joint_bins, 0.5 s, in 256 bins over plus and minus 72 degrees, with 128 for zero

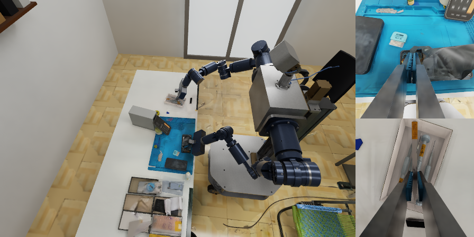R joints 144 -72 29 72 39 -78 -138, 554 -352 38, 35 1 -94, 6 -100 1, 9. L joints -79 -116 148 -92 54 78 -49, 439 103 37, 67 -4 -74, -2 -100 3, 2. Camera 420 710 1197, 7 -59 -80, -99 -12 -1

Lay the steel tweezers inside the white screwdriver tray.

128 128 128 128 129 128 127 0 127 129 129 128 127 129 126 0
